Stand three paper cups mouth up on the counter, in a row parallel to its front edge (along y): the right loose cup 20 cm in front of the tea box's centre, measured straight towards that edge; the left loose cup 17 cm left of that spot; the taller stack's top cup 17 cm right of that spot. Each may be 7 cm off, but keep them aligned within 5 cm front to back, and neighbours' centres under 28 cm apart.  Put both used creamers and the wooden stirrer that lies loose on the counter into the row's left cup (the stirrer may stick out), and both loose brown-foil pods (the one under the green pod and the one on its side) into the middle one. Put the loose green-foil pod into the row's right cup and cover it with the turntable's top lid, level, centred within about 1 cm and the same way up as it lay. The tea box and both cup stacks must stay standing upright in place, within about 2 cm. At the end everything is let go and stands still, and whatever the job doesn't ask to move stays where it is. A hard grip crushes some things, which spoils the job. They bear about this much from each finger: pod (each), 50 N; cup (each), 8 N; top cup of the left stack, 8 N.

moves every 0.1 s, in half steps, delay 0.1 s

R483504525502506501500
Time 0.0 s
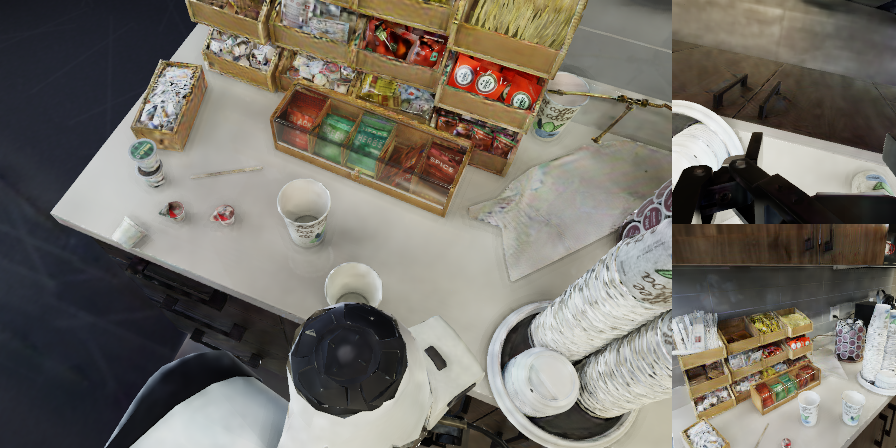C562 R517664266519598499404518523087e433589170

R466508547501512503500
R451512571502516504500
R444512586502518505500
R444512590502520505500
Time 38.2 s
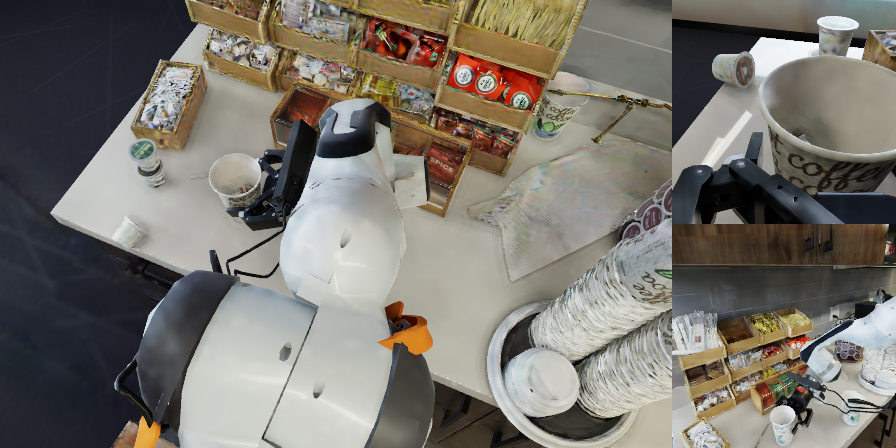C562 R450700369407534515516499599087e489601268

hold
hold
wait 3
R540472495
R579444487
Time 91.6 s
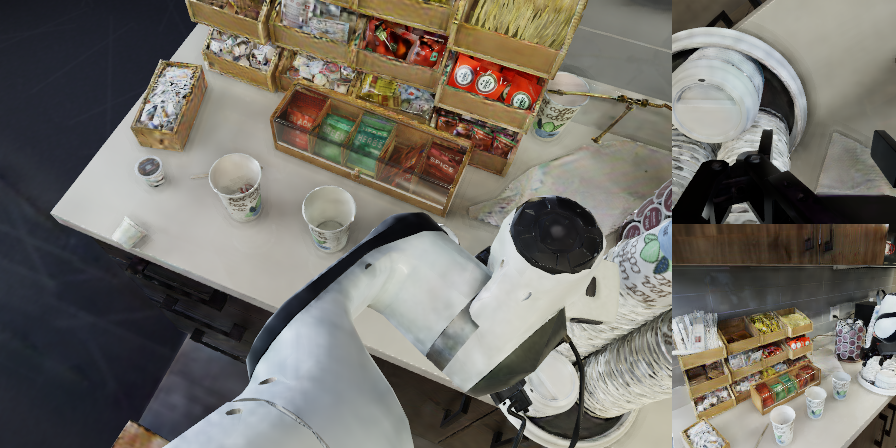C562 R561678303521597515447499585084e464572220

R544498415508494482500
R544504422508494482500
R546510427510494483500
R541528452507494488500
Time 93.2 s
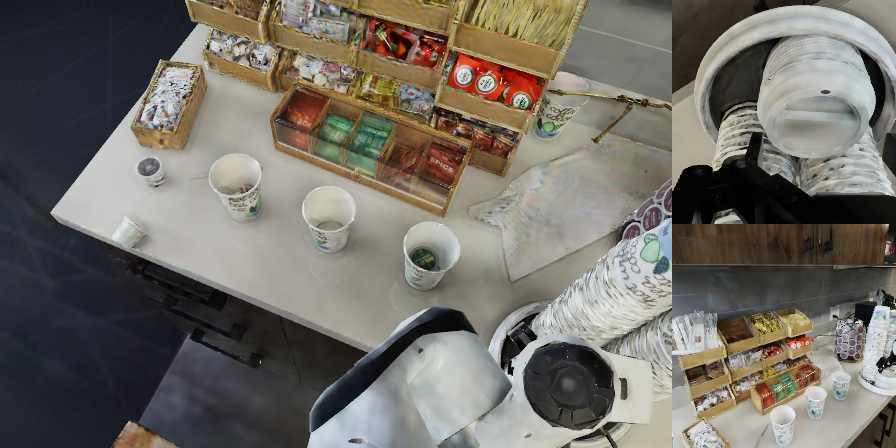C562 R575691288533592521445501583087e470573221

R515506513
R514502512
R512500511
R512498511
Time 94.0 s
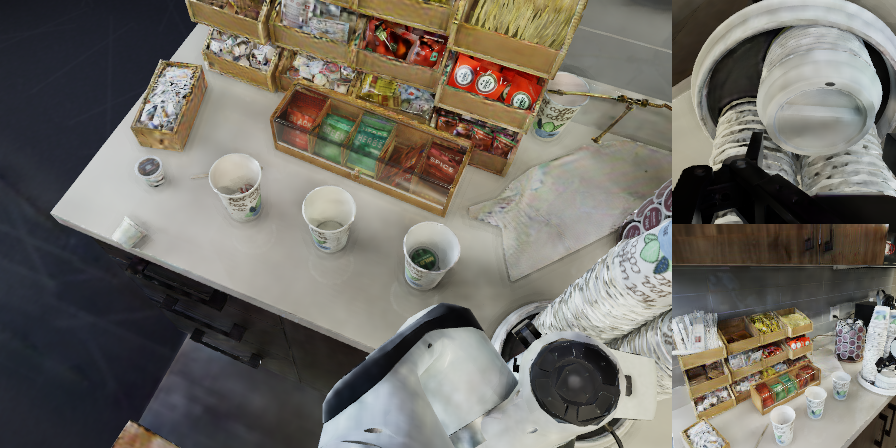C562 R577692289533592522444501583087e472573223

hold
hold
hold
hold
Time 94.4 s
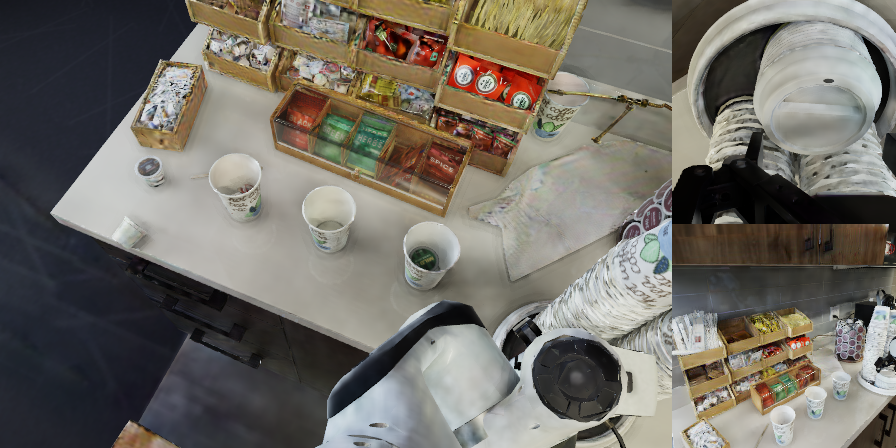C562 R577692290533592522444501583087e473573223

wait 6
R497500494
R495500488
R495500488
R494500490
R493500492
R492500493
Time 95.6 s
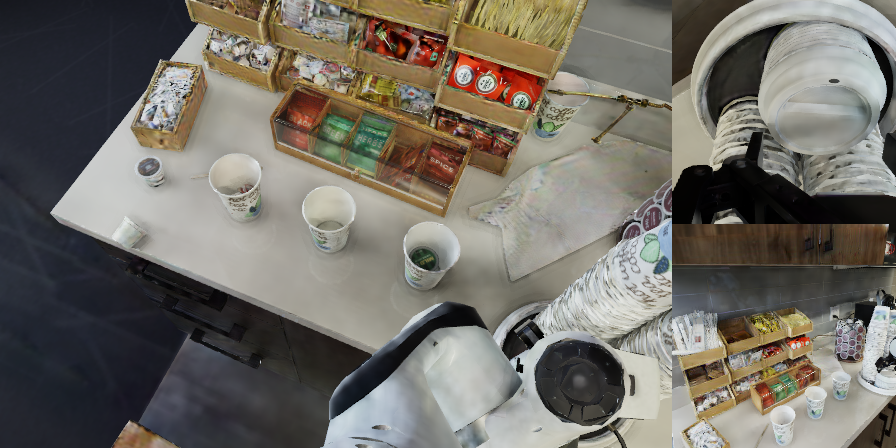C562 R578692289533592522444500583087e473573223

R492500493
R492500493
R494498494
R498498496
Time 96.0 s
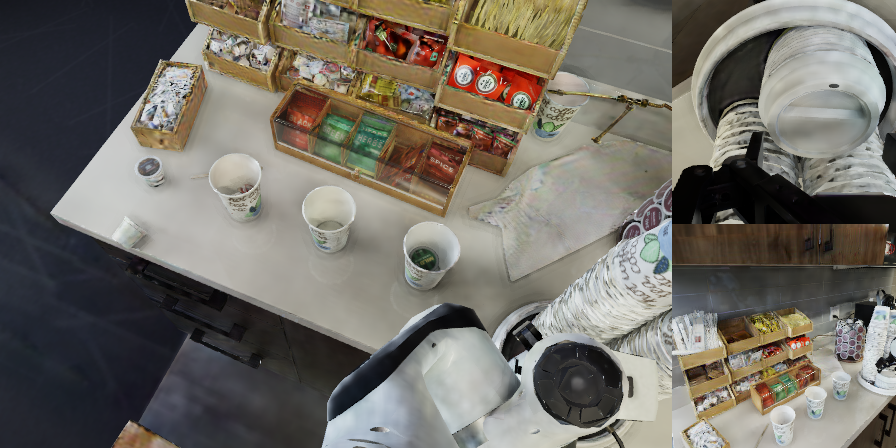C562 R577692289533592522444500583087e473573223

hold
hold
hold
R498508499499500502500
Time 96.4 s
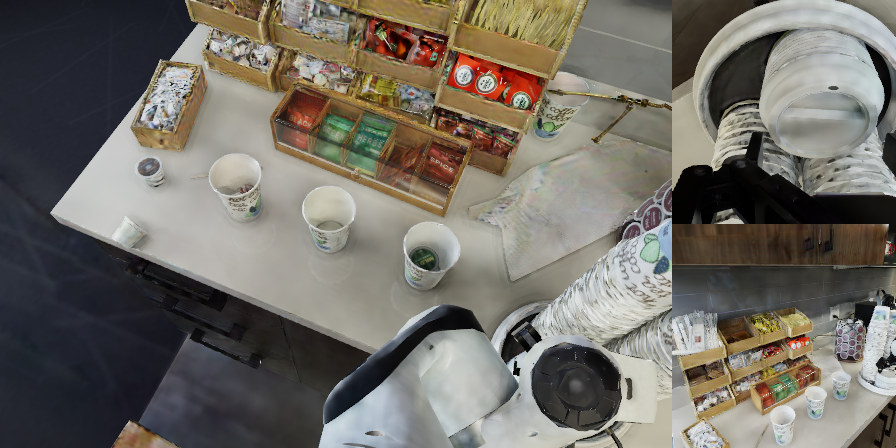C562 R577692288533592522444500583087e472573222

R498514499498500503500
R498516499
R498520499498500503500
R500522500
R500524500498500503500
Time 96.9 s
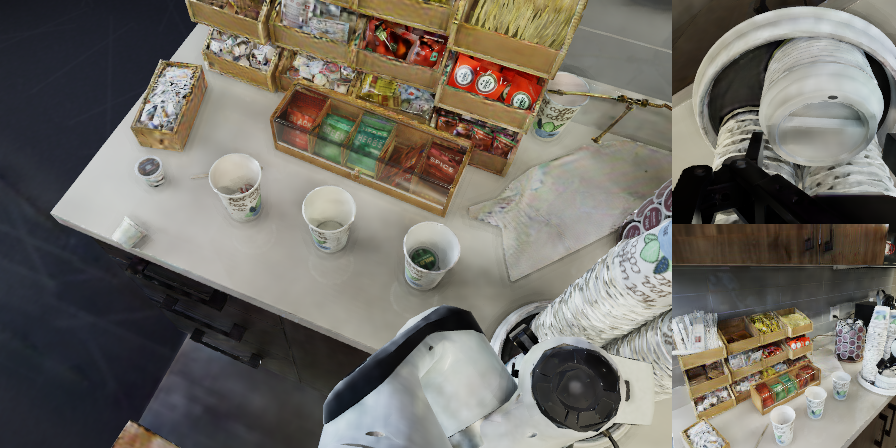C562 R575693287532592521444500583087e472573222

R503520502
R505516503
R507514504
R509512505
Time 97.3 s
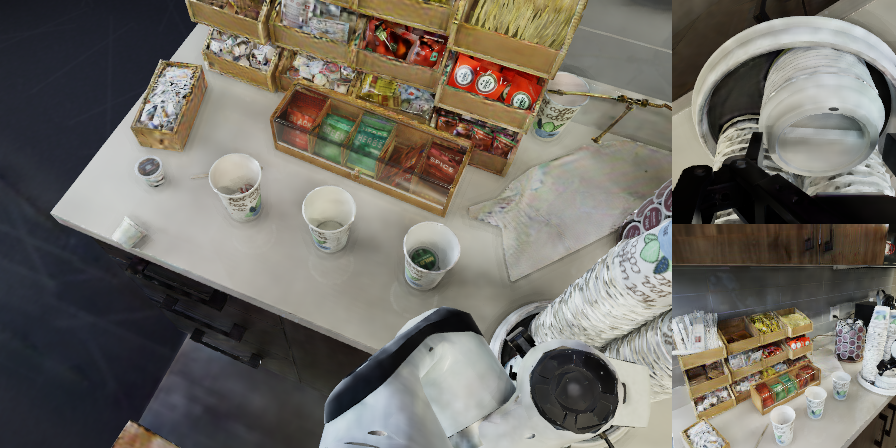C562 R575695287531593521444500583087e473573223

R509510505
R509510505
R509508505
R509504505
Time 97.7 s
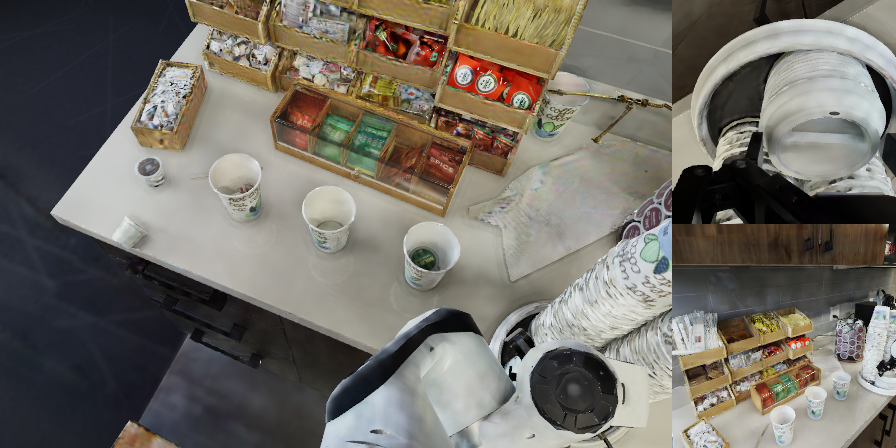C562 R575696287530593520444500583087e473573223

R510500506
R510498506
R506498506
R502498504
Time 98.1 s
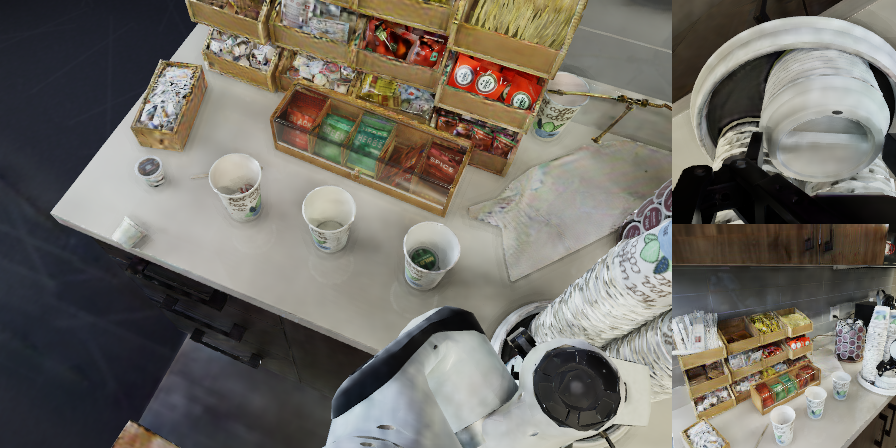C562 R576696287530593520444500583087e474574224

hold
hold
hold
R497500501500500500460
R497500501500500500460
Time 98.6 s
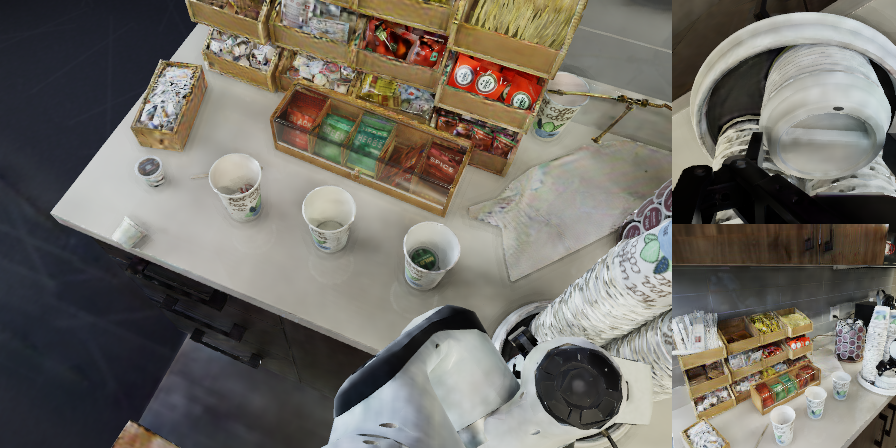C562 R576696288530593520444500583085e474574224

R498500499500500500460
R498500499500500500460
R498500499500500500460
R498500499500500500460
